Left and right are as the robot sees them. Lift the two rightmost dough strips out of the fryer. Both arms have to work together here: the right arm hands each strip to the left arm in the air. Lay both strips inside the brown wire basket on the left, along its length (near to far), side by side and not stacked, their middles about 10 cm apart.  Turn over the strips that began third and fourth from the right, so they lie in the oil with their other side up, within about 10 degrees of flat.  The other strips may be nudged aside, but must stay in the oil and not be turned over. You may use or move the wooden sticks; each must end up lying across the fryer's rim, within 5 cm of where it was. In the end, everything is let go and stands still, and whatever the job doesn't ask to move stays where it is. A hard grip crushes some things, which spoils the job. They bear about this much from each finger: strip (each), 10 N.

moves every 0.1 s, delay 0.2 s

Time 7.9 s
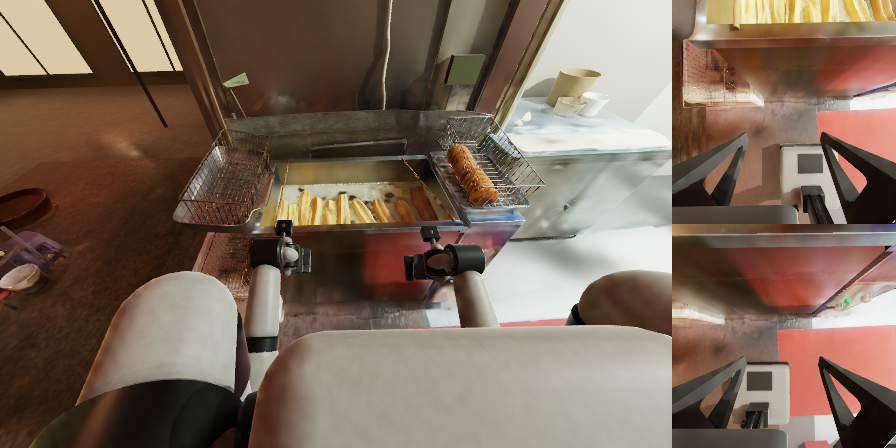C547 R563653345500588547600499501090e563610246 L464649351499587550600500501089e467610249

B518493501
B519493501
B519493501
B519494501
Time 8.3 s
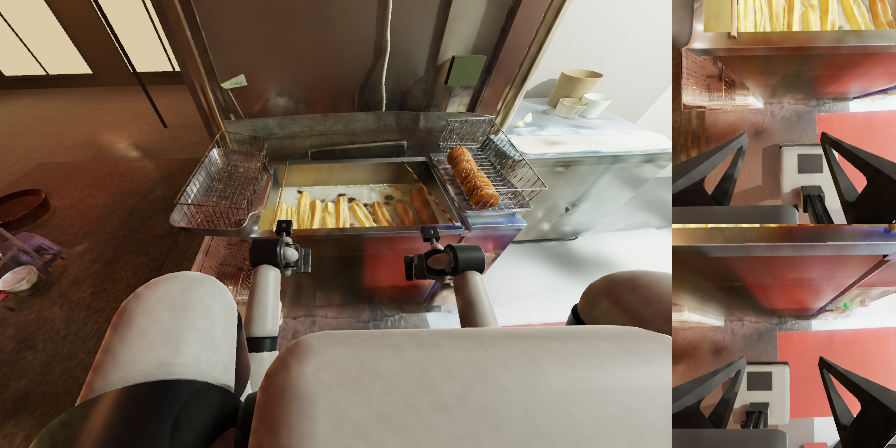C547 R563654345500588547600499500090e563611245 L464650350499587550600500501089e466611249

B518494501
B518494501
B518494501
B518493500
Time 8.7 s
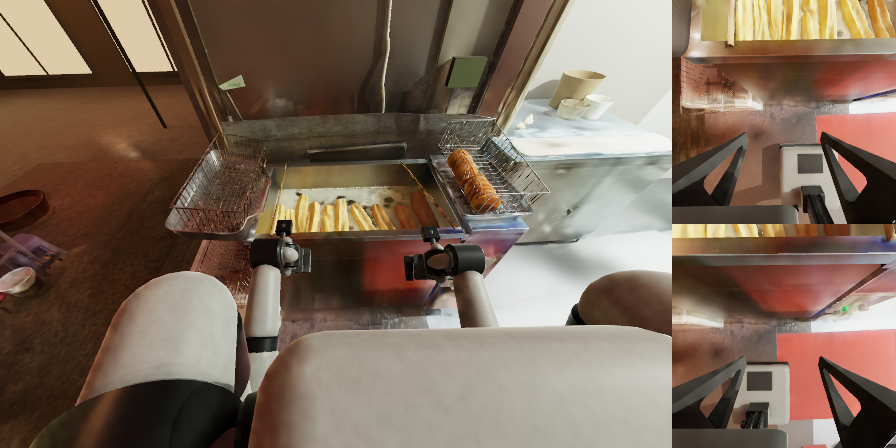C547 R558653348500588547600499500090e558610248 L459649354499587550600500500089e461609253

B519493500
B519493501
B519494501
B519494501
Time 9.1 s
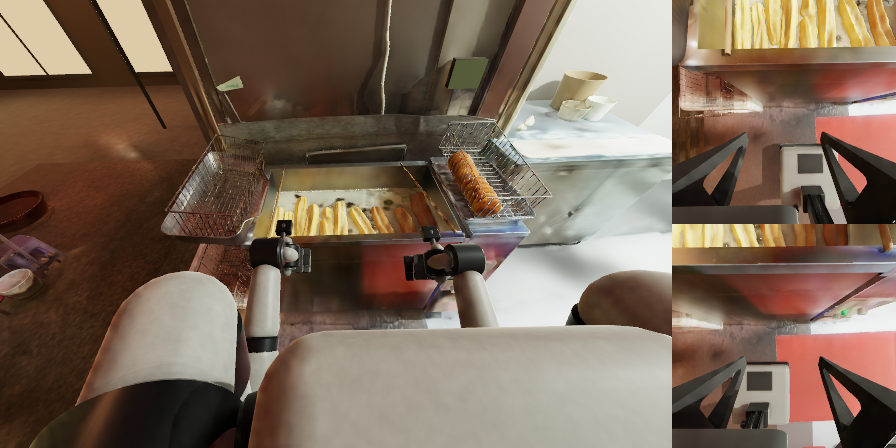C547 R562658350500588547600499502090e563615251 L463654355499587550600500502089e466614253

B518494501
B518494501
B518494500
B518493500
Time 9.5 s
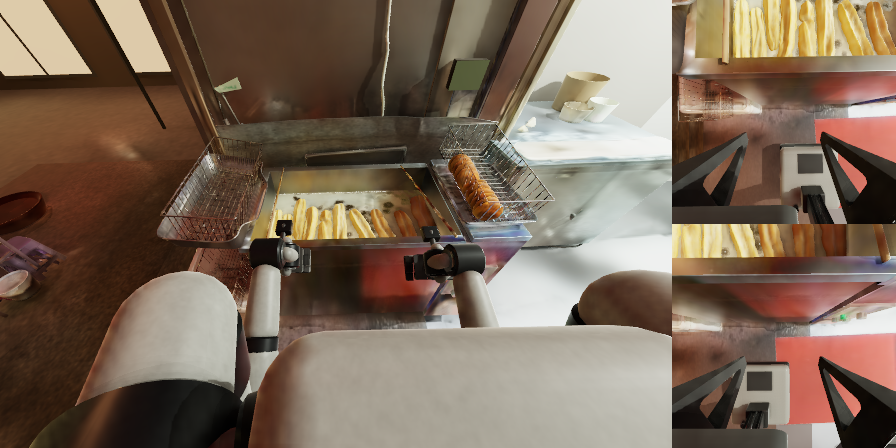C547 R562656345500588547600499501090e563613246 L463652350499587550600500501089e466612249

B519493501
B519493501
B519494501
B518494501
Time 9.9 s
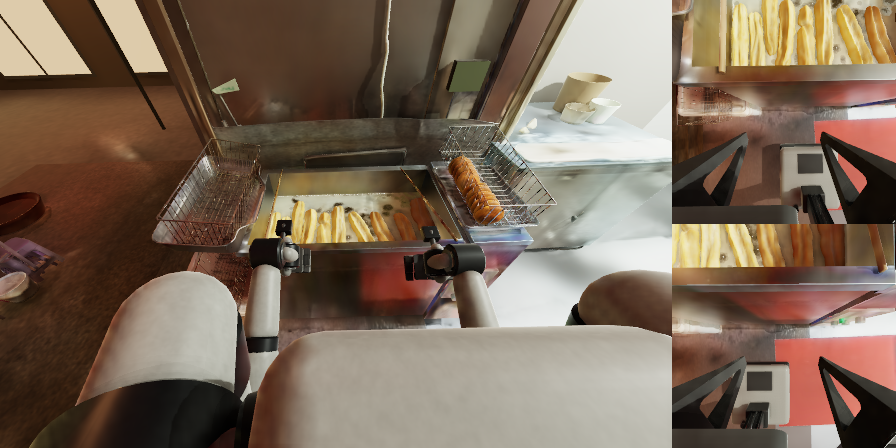C547 R566653347500588547600499501090e566610247 L467649352499587550600500501089e470609251

B518494501
B518494501
B518494500
B519493500
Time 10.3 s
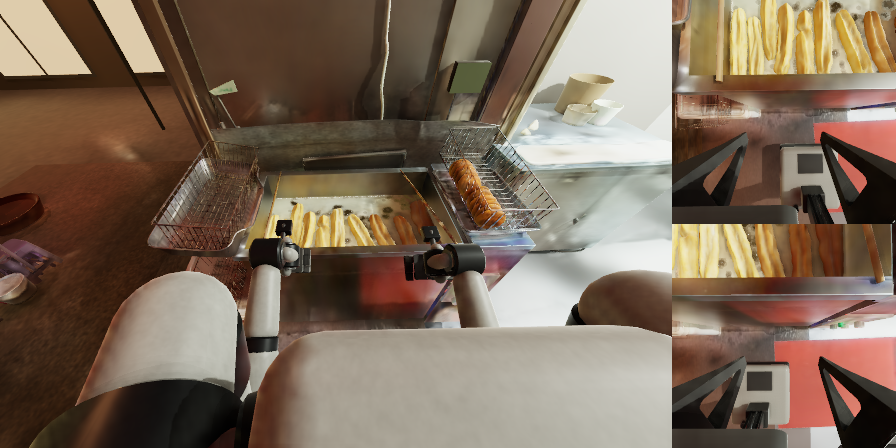C547 R564656350500588547600499502090e566613251 L465652354499587550600500502089e469612253

B519493501
B519493501
B519494501
B518494501
